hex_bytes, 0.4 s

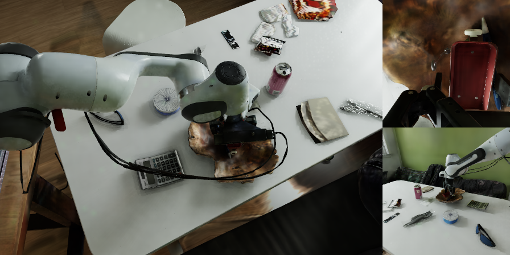R 142 850 404, 15 99 2, -99 15 -3, 70. Camera 897, 0 89 45, 100 0 0

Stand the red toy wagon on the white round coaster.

7FF7FB80880B7FE7F4AB2
